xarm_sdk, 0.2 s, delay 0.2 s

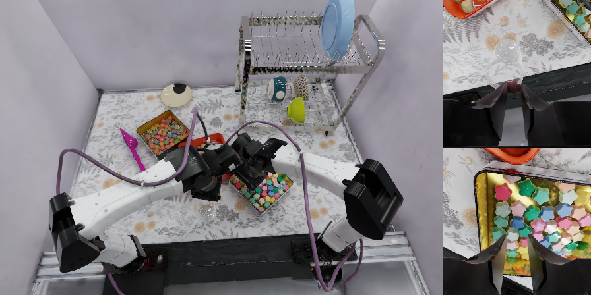R 220 -89 63, 17 17 -97, 71 -70 0, 28. L 150 58 163, 28 -10 -95, -23 -97 3, 19. Camera -88 26 831, 52 -2 -86, -5 -100 -1
right.set_servo_cartesian([219.6, -89.0, 63.5, -180.0, -13.9, 45.5])
right.set_gripper_position(258)
left.set_servo_cartesian([149.9, 57.6, 163.1, 178.3, -17.4, -12.9])
left.set_gripper_position(179)

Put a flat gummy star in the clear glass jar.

right.set_servo_cartesian([219.7, -89.0, 63.5, -180.0, -13.9, 45.5])
right.set_gripper_position(257)
left.set_servo_cartesian([144.4, 67.2, 161.4, 179.7, -17.9, -13.3])
left.set_gripper_position(70)
